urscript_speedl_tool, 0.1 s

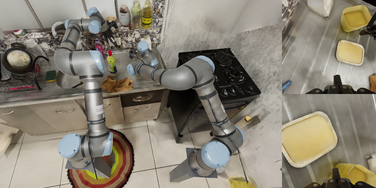R 9 955 988, -4 90 44, 15 -43 89, 1. L -192 826 1036, 41 91 1, 47 -20 -86, 1. Camera 1159, 1 83 56, 100 -1 0

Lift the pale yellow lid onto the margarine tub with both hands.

speedl(in_tool([-0.008, -0.019, 0.031, -0.38, 0.19, -0.59]), a=5) # right
rq_move(255) # right
speedl(in_tool([0.000, 0.000, 0.000, 0.00, 0.00, 0.00]), a=5) # left
rq_move(255) # left
